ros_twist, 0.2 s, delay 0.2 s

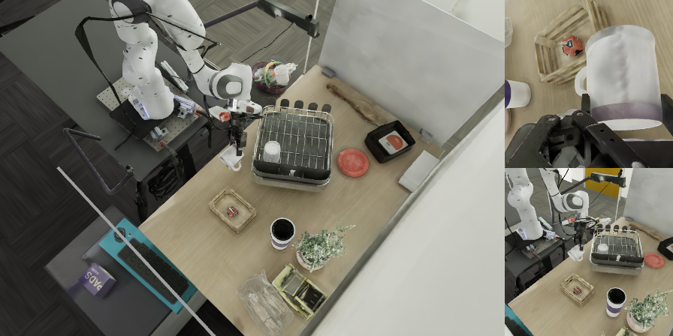R 470 12 347, 39 -57 -72, -76 24 -60, 67. Camera 999 -508 1687, -29 34 -90, 76 65 1

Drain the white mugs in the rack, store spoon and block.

twist: {linear: {x: 0.139, y: 0.194, z: 0.120}, angular: {x: 0.61, y: -0.79, z: -0.65}}
gripper: {position: 0.026}
